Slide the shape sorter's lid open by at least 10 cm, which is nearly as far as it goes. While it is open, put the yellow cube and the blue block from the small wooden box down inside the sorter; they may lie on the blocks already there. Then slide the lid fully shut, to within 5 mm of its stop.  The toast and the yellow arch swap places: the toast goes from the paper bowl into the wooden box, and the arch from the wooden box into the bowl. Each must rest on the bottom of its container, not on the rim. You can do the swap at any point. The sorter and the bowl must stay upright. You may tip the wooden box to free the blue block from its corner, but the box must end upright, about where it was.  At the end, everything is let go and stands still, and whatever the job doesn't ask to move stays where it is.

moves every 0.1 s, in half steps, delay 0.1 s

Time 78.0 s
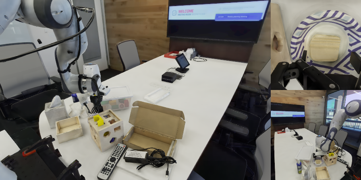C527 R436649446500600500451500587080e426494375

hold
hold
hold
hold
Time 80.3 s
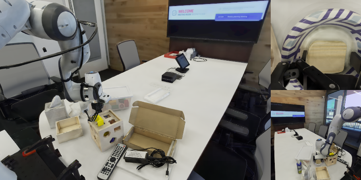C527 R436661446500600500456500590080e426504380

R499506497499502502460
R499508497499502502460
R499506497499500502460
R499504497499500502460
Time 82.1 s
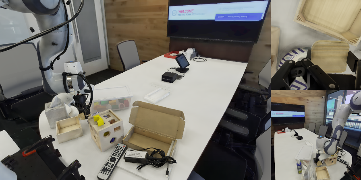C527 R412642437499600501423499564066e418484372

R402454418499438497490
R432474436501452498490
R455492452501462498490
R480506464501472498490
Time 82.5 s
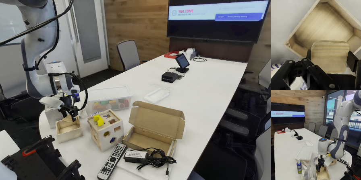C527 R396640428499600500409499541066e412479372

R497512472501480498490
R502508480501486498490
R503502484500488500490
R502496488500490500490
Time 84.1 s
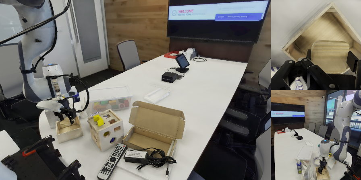C527 R395642423500600500405500530066e409479372

R497502501
R497504501
R497504503
R497504503
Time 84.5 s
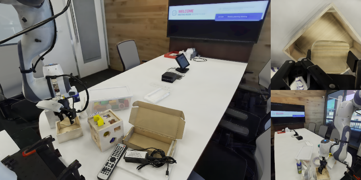C527 R395641423499600500405499531066e409479372

R497504501
hold
hold
hold
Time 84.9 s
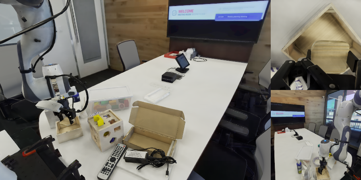C527 R394642423500600500405500530066e408479372

hold
hold
R499526508
R500550513
R498568512
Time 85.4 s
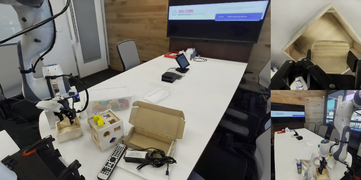C527 R395642423500600500405500530066e408480373

R496578511
R497572510
R497562510
R498552512
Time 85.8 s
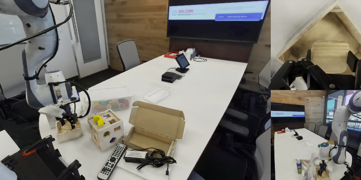C527 R395651423499600499404500530066e407486378

R498546512
R498542506
R498540499
R496530499
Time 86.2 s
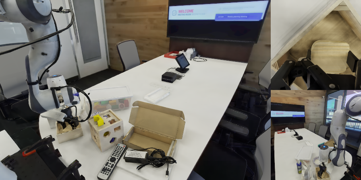C527 R395657424499600499404500530066e405491381

R496520501
R497512503
R498508506
R499506504
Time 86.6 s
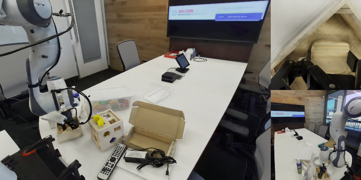C527 R395659423499600499405500530066e404494383

R499506504
R499506502
R500504500
hold
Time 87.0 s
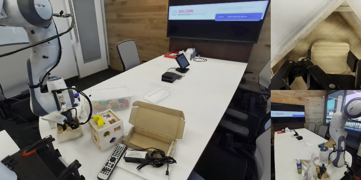C527 R394660424500600500405500531066e404494383

hold
hold
hold
R500498500500500500514
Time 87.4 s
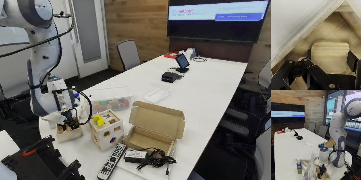C527 R395660424500600500405500531066e404495383

R500498500500500500507
R500498500500500500507
hold
R500480494
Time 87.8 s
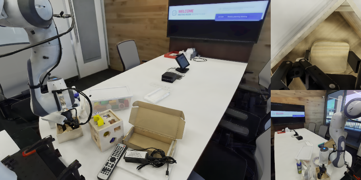C527 R395660424500600500405500531072e405494383

R499464489
R502428488
R504394487
R517358478500508500500
R535334469496516499500
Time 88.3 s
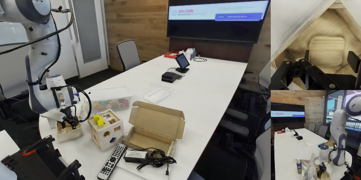C527 R394654425499600502405498532072e406489380

R565330456494524498500
R585336444494530498500
R608358432494534498500
R619380423492538499500
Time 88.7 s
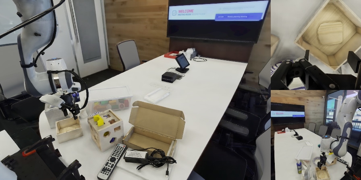C527 R403632425499600503411498546072e413473365

R629408420492538499500
R633426421494538500500
R630442424493536502500
R624450429493532502500
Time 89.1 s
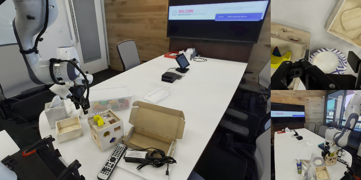C527 R425619418501600503424499565072e417463350

R604458437493524502500
R587464444495518503500
R560484458495512503500
R541504469494506504500
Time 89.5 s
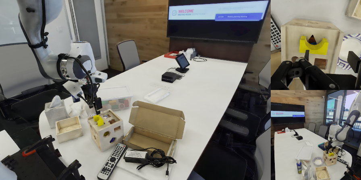C527 R443614411502600503435499576072e419460342

R516518476494502504500
R502528480494498504500
R497524484494496504500
R497518491497496503500
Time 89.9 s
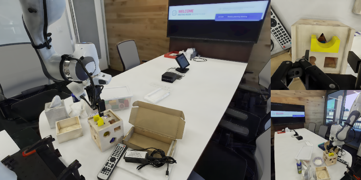C527 R447615408501600501438500578072e421460341

R497510497
R500506500
R499504502
R500504500
R498504499
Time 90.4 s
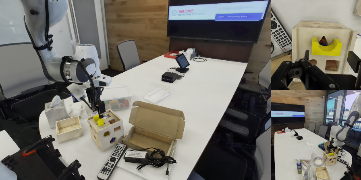C527 R447617407500600501438500578072e422461342

hold
hold
hold
hold
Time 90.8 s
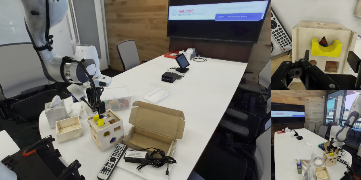C527 R447617407500600500436500577072e422461342

hold
hold
R501514503500506500500
R503530505500512500500
R503540505500512500500
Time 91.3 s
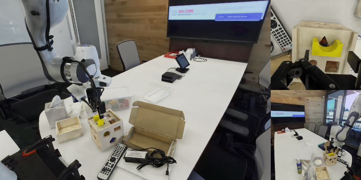C527 R447618407500600500436500577072e422461343

R498546506500510500500
R496542501500508500500
R494536498500506500500
R496524499500506500500
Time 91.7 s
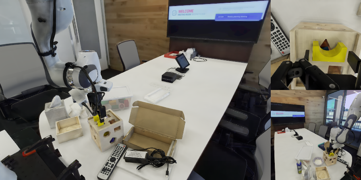C527 R447624407500600500438500578072e424465347

R497512501
R499504504501506498500
R499500504501506498500
R499498504
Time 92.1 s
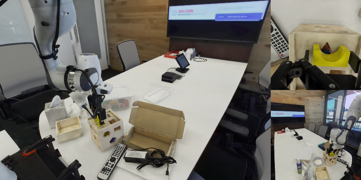C527 R447626406499600500438500579072e426466348

hold
hold
hold
hold
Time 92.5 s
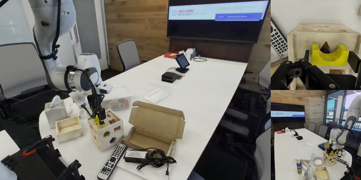C527 R447626407500600500440500580072e426466349

hold
hold
R500500500500500500460
R500498500500500500460
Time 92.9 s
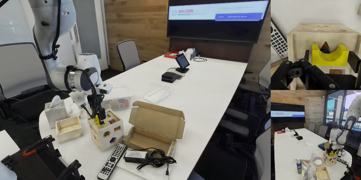C527 R447626407500600500440500580071e426466349

R500498500500500500460
R498498499500500500460
R497484495500500500460
R494472492500500500460
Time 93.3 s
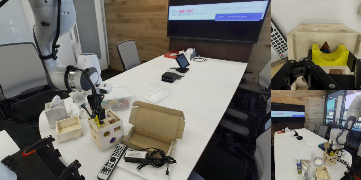C527 R447626407500600500440500580063e425466348

R494458513
R492450531
R482442563497498501490
R473438590
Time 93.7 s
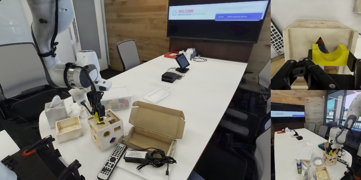C527 R446622411501600502440499580063e424465348

R464444617495496503490
R460454632495496503490
R458488631495496503490
R458522629494498504490
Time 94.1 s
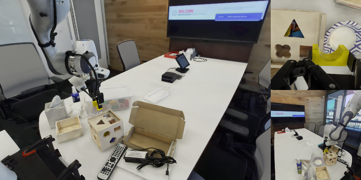C527 R442613428502600502437500578063e421465350

R465578608494498506490
R477618591494498506490
R493650561494498504490
R502662540
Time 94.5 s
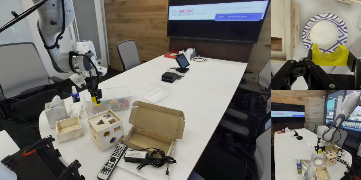C527 R435620444501600502436499577063e422473361

R508654528
R508640521
R507618517
R507600517
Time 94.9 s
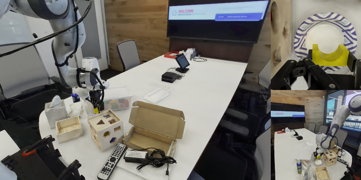C527 R435642446499600500435500576063e426489372

R506576514
R506558514
R504544508
R502536501
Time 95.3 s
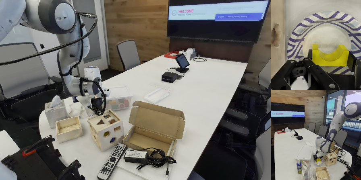C527 R435654446499600500435500576063e427498376

R502524501
R502516501
R503510503
R503506503
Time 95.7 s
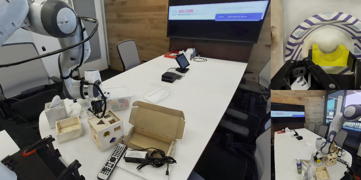C527 R435657446499600500435500576063e427501377

R503504503
R503504503
R503506503
R501504503
hold
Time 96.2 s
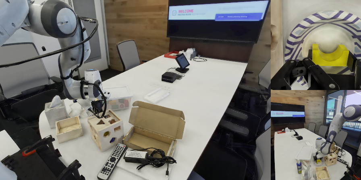C527 R435657446500600500436500576063e427501378

hold
hold
hold
hold
R500500500500500500514
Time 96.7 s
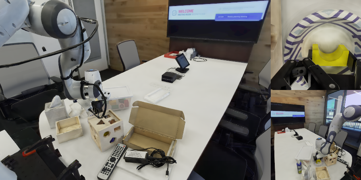C527 R436657447500600500436500576063e427501378

R500500500500500500511
R500498500500500500511
R500498500500500500505
R498480493
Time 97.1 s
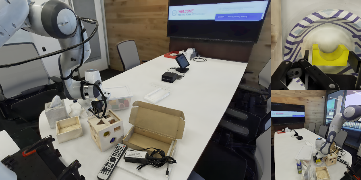C527 R436657447500600500436500576074e427501378

R497462489
R495420488
R496380486
R493344483
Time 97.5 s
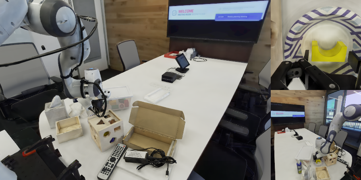C527 R436654448501600502435499576074e426498377

R490324474
R490334465492500504500
R488354458492500504500
R489390461492498506500
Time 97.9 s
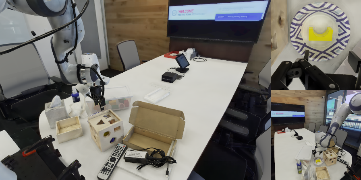C527 R437632451502600503436499577074e424485370

R490422465492496506500
R490454467494496506500
R489474469494494506500
R488486471494494506500
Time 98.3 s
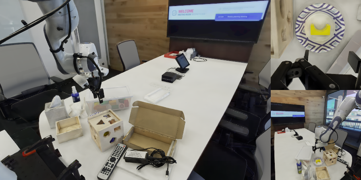C527 R437621450503600503437500578074e423477364

R488490471494494506500
R490488474494496506500
R489488475494496506500
R492486479496496505500
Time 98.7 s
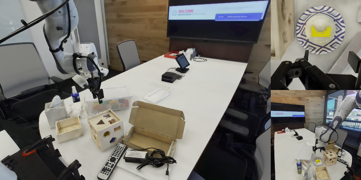C527 R436622449502600501437500577074e423476364

R496488486
R499492491
R499496496
hold
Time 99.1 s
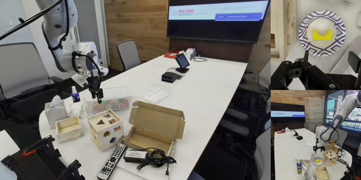C527 R436620446500600500435500576074e423475362

hold
R499504502
R501504504
R501502504
R501502504
R501502504
R501502504
R501502504
R501502504
R501502504
R501502504
R501502504
R501502504
R501502504
R501504503
R499504502
R499504502
hold
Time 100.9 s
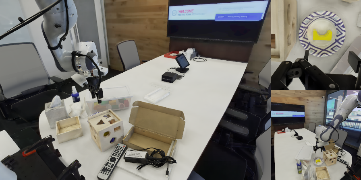C527 R436620446500600500435500576074e423475362

hold
hold
hold
hold
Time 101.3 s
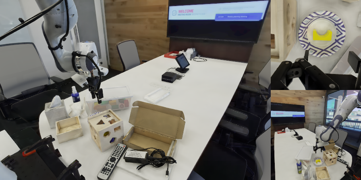C527 R436620447500600500435500576074e423475362

hold
hold
hold
hold
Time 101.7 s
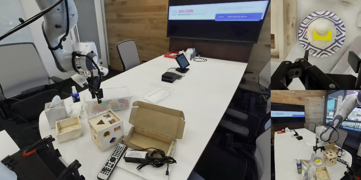C527 R435620447500600500435500576074e423475362

hold
hold
hold
hold
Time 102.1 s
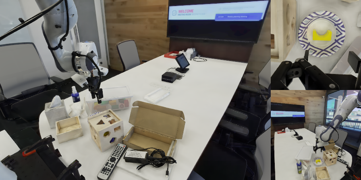C527 R435620447500600500435500576074e423475362

hold
hold
hold
hold
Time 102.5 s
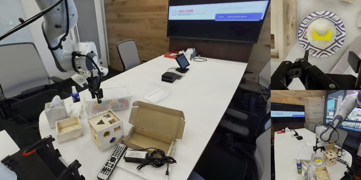C527 R435620447500600500435500576074e423475362

done
